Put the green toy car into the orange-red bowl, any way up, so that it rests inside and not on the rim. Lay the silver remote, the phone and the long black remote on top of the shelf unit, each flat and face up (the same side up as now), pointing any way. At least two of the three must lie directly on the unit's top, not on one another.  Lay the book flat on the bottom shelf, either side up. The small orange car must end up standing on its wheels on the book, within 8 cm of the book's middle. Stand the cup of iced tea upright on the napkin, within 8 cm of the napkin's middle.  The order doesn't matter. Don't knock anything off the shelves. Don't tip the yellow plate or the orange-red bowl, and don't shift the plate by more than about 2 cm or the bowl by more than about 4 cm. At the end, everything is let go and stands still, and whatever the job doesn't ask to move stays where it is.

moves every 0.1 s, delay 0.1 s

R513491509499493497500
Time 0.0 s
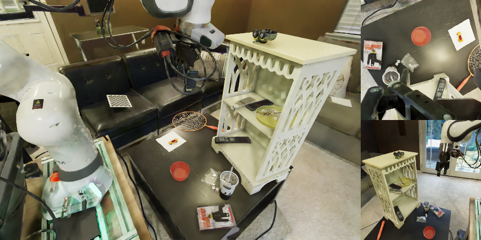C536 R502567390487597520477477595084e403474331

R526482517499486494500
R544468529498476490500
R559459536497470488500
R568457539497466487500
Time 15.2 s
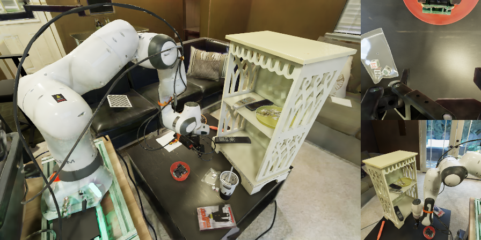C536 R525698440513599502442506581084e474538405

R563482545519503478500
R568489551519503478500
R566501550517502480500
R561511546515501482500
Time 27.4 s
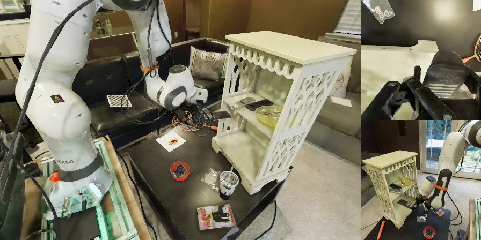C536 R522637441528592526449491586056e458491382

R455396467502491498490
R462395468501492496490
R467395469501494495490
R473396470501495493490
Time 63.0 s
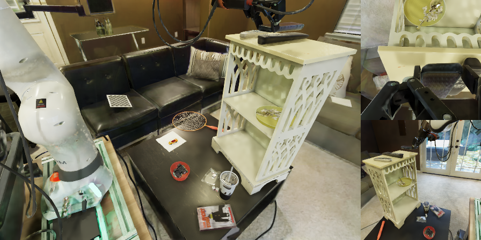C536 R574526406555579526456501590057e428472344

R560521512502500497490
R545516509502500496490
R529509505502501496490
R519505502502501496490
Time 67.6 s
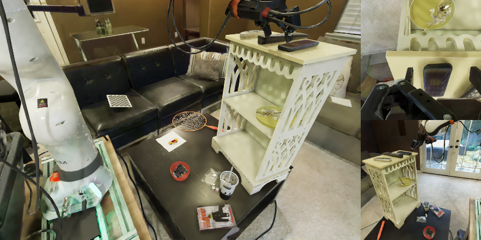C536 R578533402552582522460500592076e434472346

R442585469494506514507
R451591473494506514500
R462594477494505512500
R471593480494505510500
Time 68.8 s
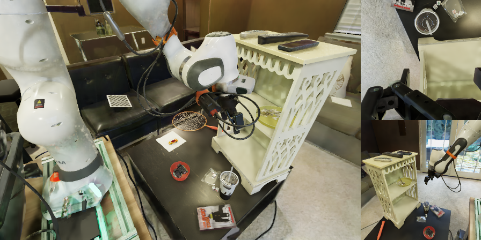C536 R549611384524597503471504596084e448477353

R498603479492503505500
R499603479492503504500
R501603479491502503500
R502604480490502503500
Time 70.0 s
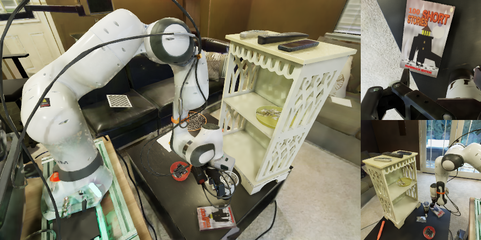C536 R539693366511597479475523594084e489530383

R508572488494500498500
R509557491496500498500
R510537494497500498500
R509522495498501498500
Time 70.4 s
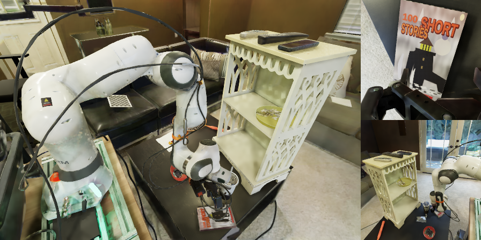C536 R538713363511596474474528593084e490549387

R507513495
R505508495
R503506495
R501506495
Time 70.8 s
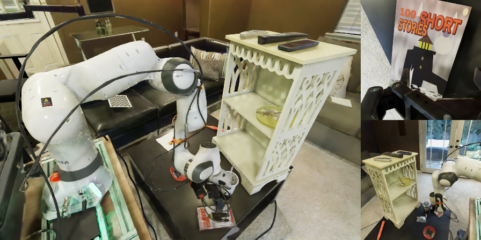C536 R540715363512596474475528593084e490554387

R500506495
R499505496
R499503498
hold
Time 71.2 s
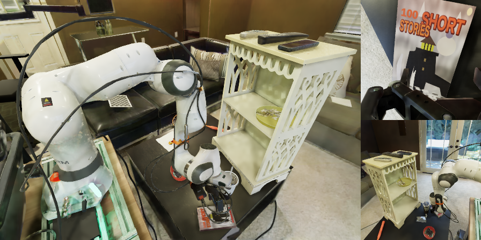C536 R540717362512596473475529592084e490555387

hold
hold
hold
hold
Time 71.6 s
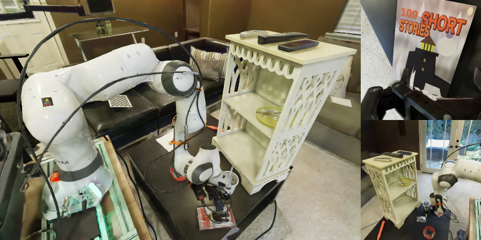C536 R541717362513595473475529592084e490556388

hold
R499506499500501502500
R498513499499501503500
R498520499499502504500
R499525499500502505500
R499522500501502504500
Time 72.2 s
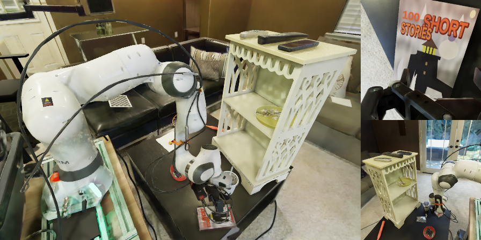C536 R540720361509595470475532592084e490558388

R500517501502501502500
R501511502503501501500
R500507502
R501505499
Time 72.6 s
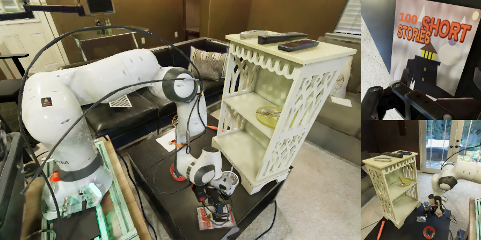C536 R540723360508595469476532592084e490561387

R502505494
R503504489
R504504486
R505503482
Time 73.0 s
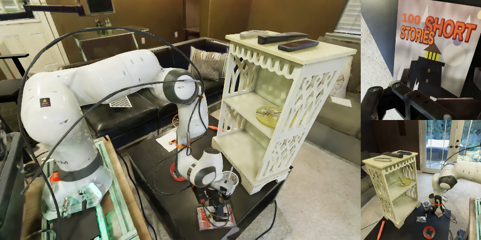C536 R540723358507595470478531592084e491561385

R507503478502498501500
R508503474502497501500
R509503471502497500500
R509503469502497500500
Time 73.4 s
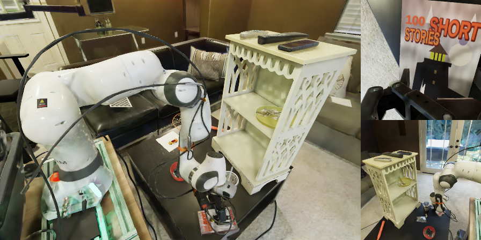C536 R542723352506595470479531593084e493561381

R509503469502496500500
R508503479502496500500
R506503488502496499500
R505503496502496499500
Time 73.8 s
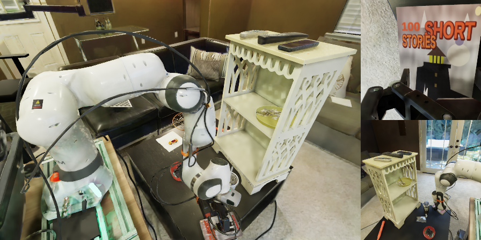C536 R544723343505595470479531593084e496561375

R503503501502495499500
R502503502502495499500
R502503502502495499500
R505486504503498503500
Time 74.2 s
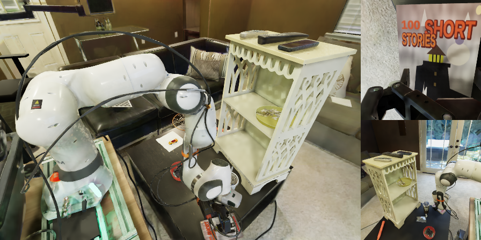C536 R544724343505595470478530593084e496561374

R509469505503500507500
R517452505505503515500
R523438504507506522500
R527433501512507525500
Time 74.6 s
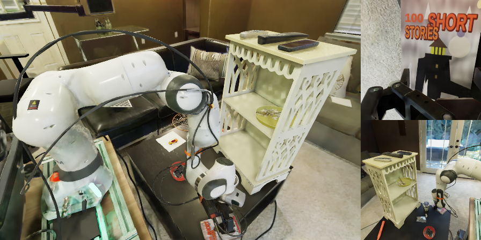C536 R547720343500596472475527593084e498557368

R528434497517507526500
R520449490524507522500
R512465488529508519500
R503485489535508513500
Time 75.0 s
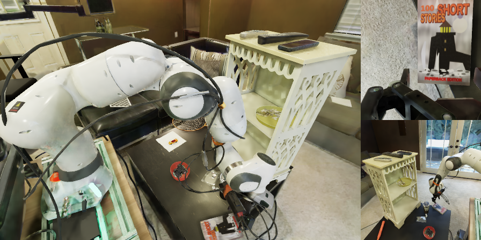C536 R557702340476596487477507597084e502545347

R498498491539509509500
R493514495541509501500
R489527498541510495500
R483538503538512488500
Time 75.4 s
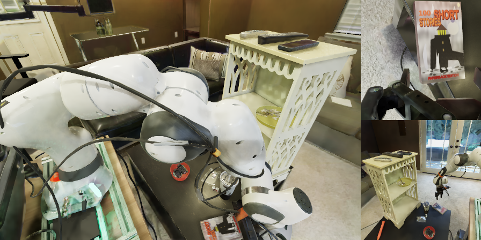C536 R557700331471593523486472595084e499549322

R480544507536513484500
R483543511531513483500
R485540513527512483500
R492534516521509487500
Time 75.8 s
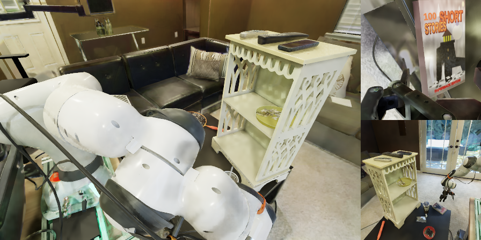C536 R549712328487582555489443582084e489562301

R498528519516507489500
R504518519510505493500
R507509519506503496500
R508502518504502498500
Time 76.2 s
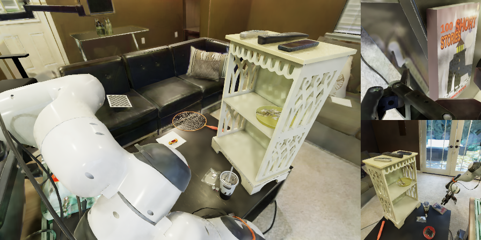C536 R546721328500574567488434574084e481573293

R507497516503501499500
R505497514
R502498514
R500499512
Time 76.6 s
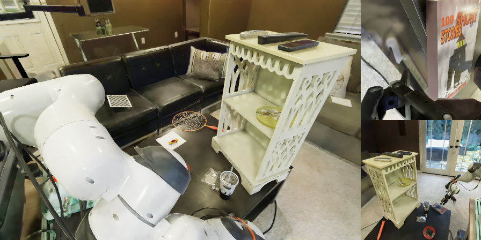C536 R548721329502573568488433573084e481575293

R498500510
R498500506
R498500502
R498499499
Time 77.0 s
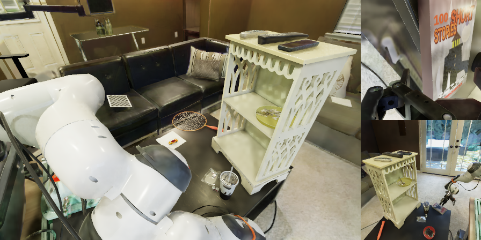C536 R548721333502572569488432572084e481575294

R498499498
R498499498
R498499498
R498499498
R498499498
R499499499
hold
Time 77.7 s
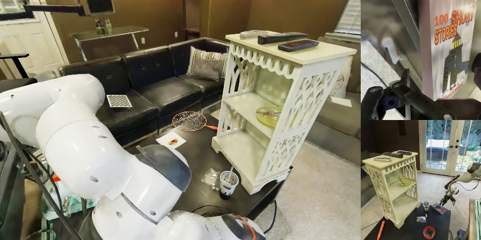C536 R548721332502572569488432572084e481575294

hold
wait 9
R498502508500495501500
R497505515500491501500
R498511520500491501500
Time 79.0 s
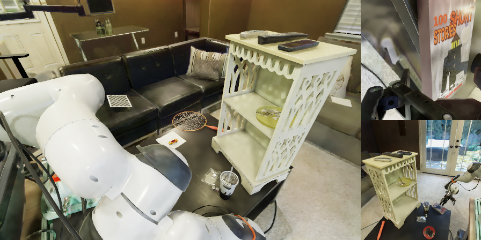C536 R548721333501572569487431571084e482575295

R500517521498492500500
R501522520498495500500e511517524
R500526519498497500500e509521525
R501524513
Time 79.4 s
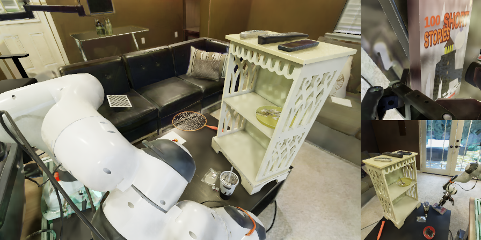C536 R547722339495572569483431570084e484576299

R502520508
R504515503
R505512500
R505511499
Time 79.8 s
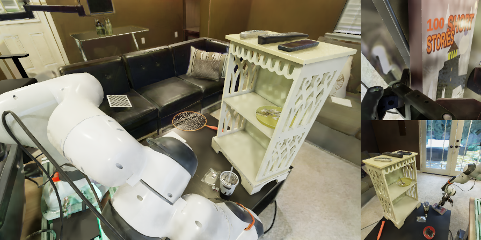C536 R546725342493572569482431571084e486578302

R504510500e504508511
R504508496500501499473e504507511
R504505491500500500473
R504497490500499500468
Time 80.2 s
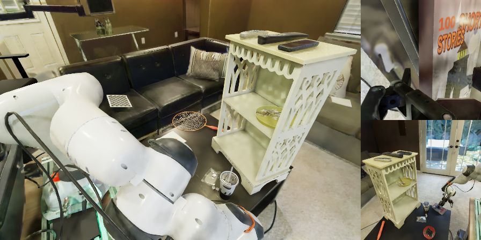C536 R547727341495573569482432571076e486580304

R503490490500499500477
R502485491500500500476
R499483493499500500484
R497479496498500500481e507471495
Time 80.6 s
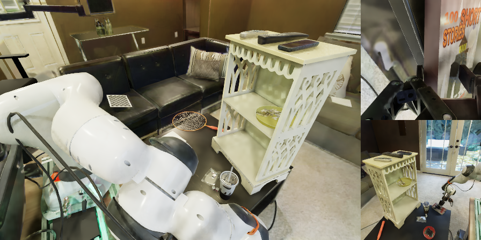C536 R549725339495571570482430570047e487578304

R495474497498500500483e508464494
R493470501498500500479
R491468505497499501484
R488469510497499501483
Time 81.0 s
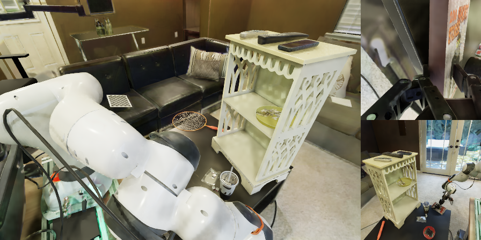C536 R550719340496570571482430569032e488574303

R486470513496499501486
R487473510496499500473
R488474507496499500476
R489480503497500501478
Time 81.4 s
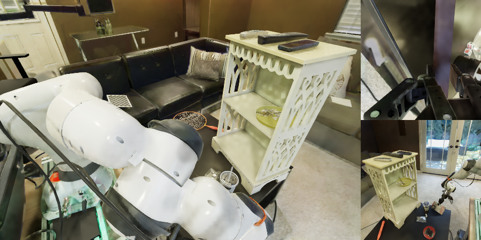C536 R549713343495571571482430569022e490566303

R490485499497500501480
R492489496497500500481
R492490497498500501482
R492490497498500501482
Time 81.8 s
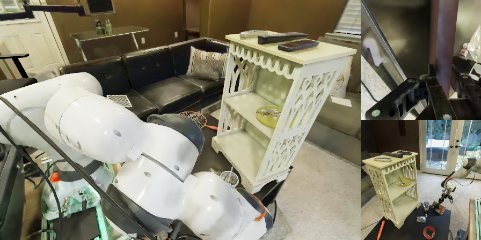C536 R548711344495571570481430569019e490563302

R492490497
R492490498
R491491501
R491493505
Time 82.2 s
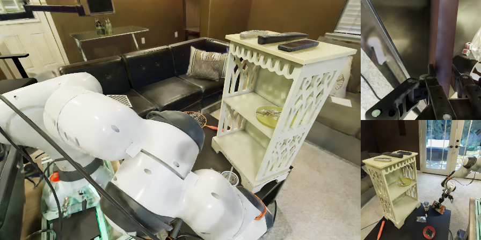C536 R548709342495573568481433571019e490561302

R493497505
R496500505
R499502503
R502502502
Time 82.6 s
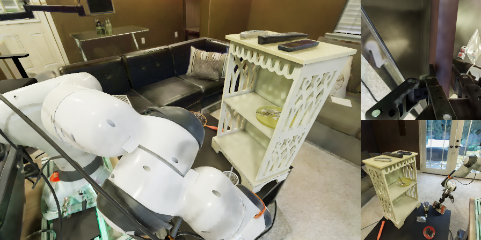C536 R546708343494573568481432571019e490559301

R504501501
R504501500
R504501500
R504501500
